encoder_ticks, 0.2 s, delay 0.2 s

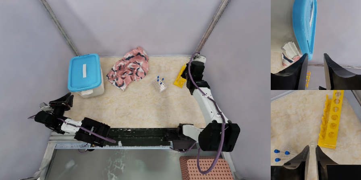R joints -2 68 53 -11 11 16, 379 -345 230, 87 -23 -44, -33 -93 -17, 10. L joints 74 47 14 24 71 -81, 216 423 215, 100 5 -7, 7 -1 100, 28. Camera -108 -23 859, 48 3 -87, 0 -100 -3
2028,2824,2654,1926,2177,2230,10,2892,2585,2203,2324,2860,1127,28

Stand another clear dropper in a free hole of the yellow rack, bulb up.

1886,2938,2668,2265,2026,2046,0,2892,2585,2203,2324,2860,1127,29
